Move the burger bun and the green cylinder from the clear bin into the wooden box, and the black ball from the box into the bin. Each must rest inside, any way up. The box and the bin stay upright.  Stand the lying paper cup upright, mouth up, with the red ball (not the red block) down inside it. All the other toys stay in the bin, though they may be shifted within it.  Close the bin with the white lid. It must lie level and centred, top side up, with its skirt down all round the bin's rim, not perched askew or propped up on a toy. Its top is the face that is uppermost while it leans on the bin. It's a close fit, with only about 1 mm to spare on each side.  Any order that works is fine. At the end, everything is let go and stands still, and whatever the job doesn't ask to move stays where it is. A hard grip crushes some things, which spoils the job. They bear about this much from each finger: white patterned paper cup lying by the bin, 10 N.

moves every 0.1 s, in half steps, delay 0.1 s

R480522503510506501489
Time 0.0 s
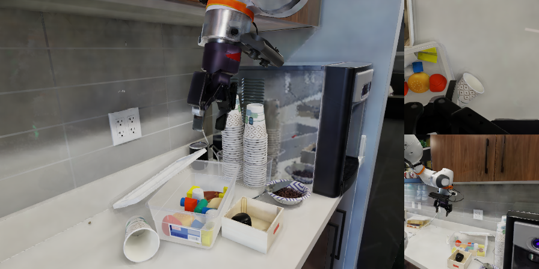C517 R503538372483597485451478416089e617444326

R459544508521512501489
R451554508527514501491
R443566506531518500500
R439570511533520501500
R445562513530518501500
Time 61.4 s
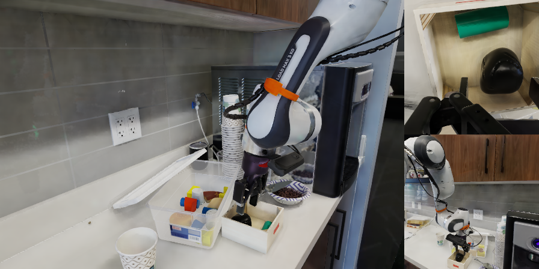C517 R529605407486599498436489424067e593453360

R491498497494498503500
R493498496493498501500
R494498497494498500500
R497498500
hold
hold
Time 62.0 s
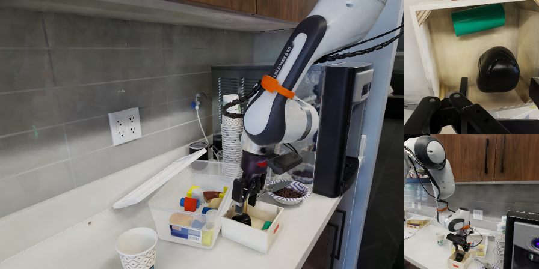C517 R528604407485599495436487424067e593454361

hold
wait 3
R497512500
R494524500
R492534500
R490540502
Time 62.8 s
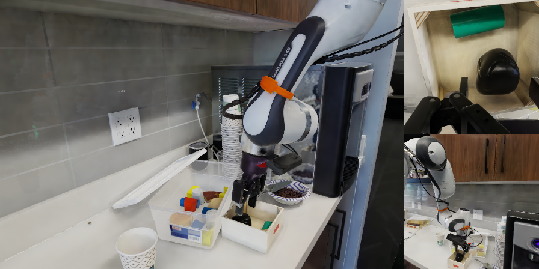C517 R528606406486599494437486424067e593454362

R490532504
R490532507
R492528509
R492526509507500501500
R494520509507500501500
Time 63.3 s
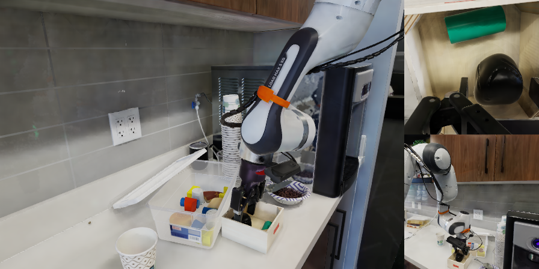C517 R527611406485599492436485424067e591457366

R494520509506500500500
R494520509
R494522509506500500500
R493522507506498500500
R494518509507498499500
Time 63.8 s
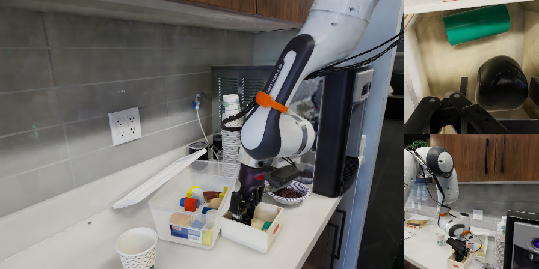C517 R526614406485599492436484425067e590459368

R496514507507498499500
R496508507507500499500
R496504507506500500500
R496504507506500500500
R496504507506500500500
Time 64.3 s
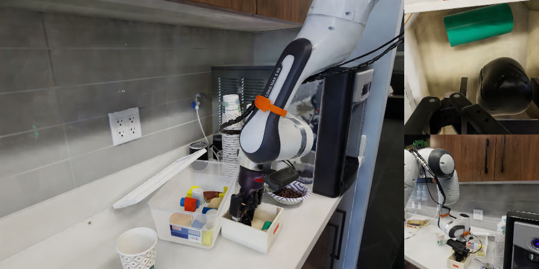C517 R526615406485599493436485424067e589460370

R497504506
R499502501
R499502501
hold
hold
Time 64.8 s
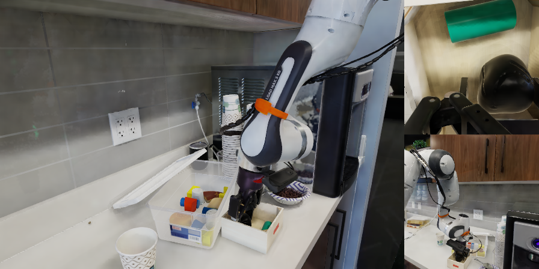C517 R525616406485599495437486424067e588460370

hold
hold
hold
R501498499500500500460
R501498499500500500460
R501498499500500500460
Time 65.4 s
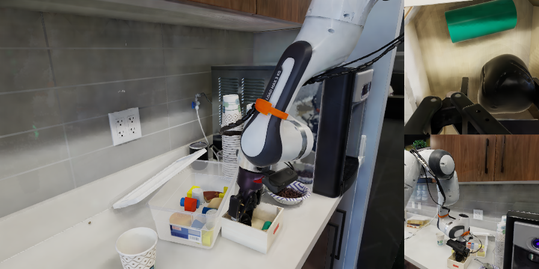C517 R525616407485599495436487424060e588461370

R501498499500500500460
R501500499500500500460
R501500499500500500460
R501500499500500500460
hold
